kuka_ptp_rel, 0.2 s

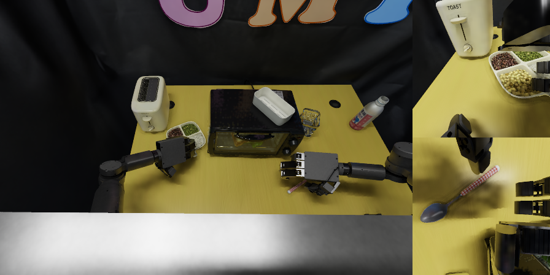R joints -89 59 -109 67 120 -71 49, 337 -355 71, 2 -1 -100, -65 -76 -1, 57, tips -59 -58 142, -74 -124 140, -49 -142 138, -6 -90 64. L joints -84 -121 -122 79 -44 -67 -14, 452 160 61, 32 56 -76, 78 -62 -13, 127, tips -63 47 147, -92 188 127, -73 218 119, -11 105 33. Torso joints 124. Base. Camera 61 0 805, 53 1 -85, 1 -100 0

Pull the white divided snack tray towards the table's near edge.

R: GRIP(60.4)
L: PTP_REL {A1 1.91, A2 -0.68, A3 0.45, A4 2.03, A5 -0.32, A6 -0.64, A7 0.24}
L: GRIP(127.9)
